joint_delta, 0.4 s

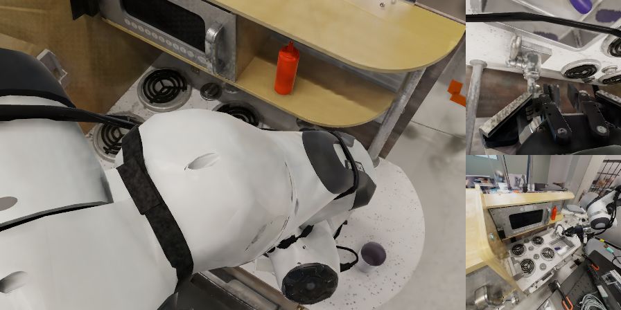R joints -43 48 19 -110 92 152 -149, 609 -186 131, 63 39 -68, -50 86 3, 33. Camera 232 -315 913, 40 28 -87, 57 -82 0

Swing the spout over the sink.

R500504507510521500473501
